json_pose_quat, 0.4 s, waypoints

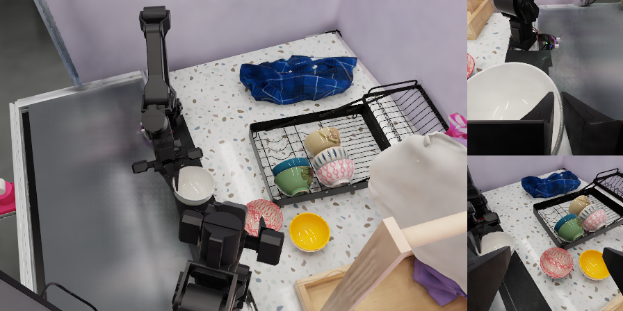R 35 -253 357, 50 70 -51, 82 -57 1, 83. L -59 -19 141, -5 -86 -52, -100 6 0, 5. Camera -89 -564 1065, 19 53 -83, 94 -34 0
{"right": {"position": [0.035, -0.253, 0.357], "rotation": [0.227, -0.769, -0.403, -0.441], "gripper": 0.083}, "left": {"position": [-0.059, -0.019, 0.141], "rotation": [0.358, 0.597, -0.634, 0.338], "gripper": 0.005}}

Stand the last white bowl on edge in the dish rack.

{"left": {"position": [0.011, -0.042, 0.162], "rotation": [0.395, 0.744, -0.456, 0.286], "gripper": 0.000}}
